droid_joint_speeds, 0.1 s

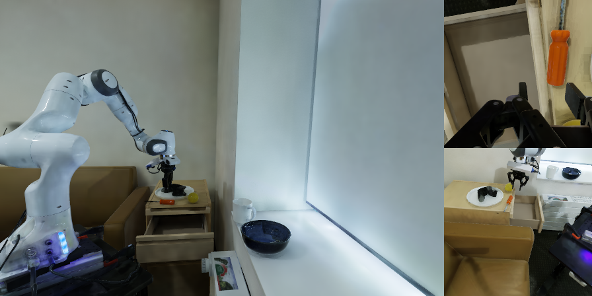R joints 42 34 -29 -115 34 146 44, 595 149 302, 5 8 -100, 82 56 9, 48. Camera -205 -846 709, 79 60 -13, 60 -80 1

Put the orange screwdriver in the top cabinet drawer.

[0.02, 0.07, -0.03, 0.17, -0.04, -0.15, 0.12, 0.46]
